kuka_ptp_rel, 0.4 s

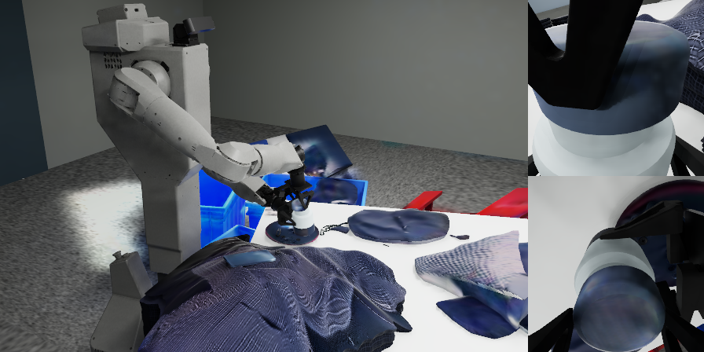R joints -65 -14 97 89 64 51 47, 473 179 213, 8 21 -98, -76 64 8, 67. L joints -22 21 -8 -95 3 -16 16, 475 194 136, 87 -48 -14, -50 -84 -20, 83. Camera 962 -1594 994, -32 88 -34, 94 34 0

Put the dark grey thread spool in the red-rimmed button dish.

R: PTP_REL {A1 0.02, A2 -0.11, A3 -0.13, A4 0.10, A5 -0.04, A6 0.13, A7 0.06}
R: GRIP(53.0)
L: PTP_REL {A1 0.11, A2 0.02, A3 0.06, A4 0.13, A5 0.06, A6 -0.01, A7 0.11}
L: GRIP(72.3)
